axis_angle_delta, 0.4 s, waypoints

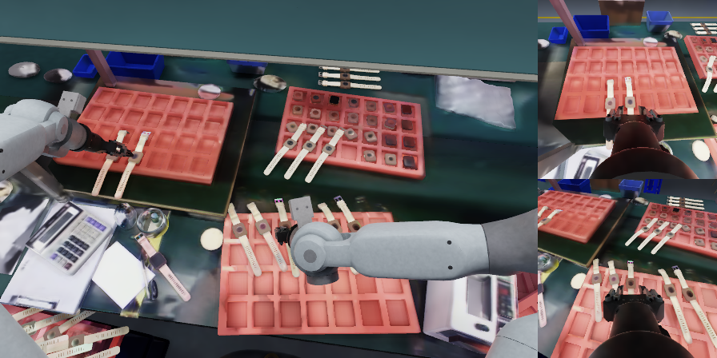R 448 -16 89, 48 15 -87, 29 -96 -1, 45. L 609 485 141, 41 -10 -91, -12 -99 6, 45. Camera 118 3 877, 52 6 -85, 11 -99 0

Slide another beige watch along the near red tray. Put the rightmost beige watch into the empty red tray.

right position: 4.9 -6.2 1.2; rotation: 0.23 -0.57 0.79 8.3; gripper: 4.6
left position: -0.1 0.1 -0.1; rotation: 0.36 0.14 0.92 0.2; gripper: 4.6
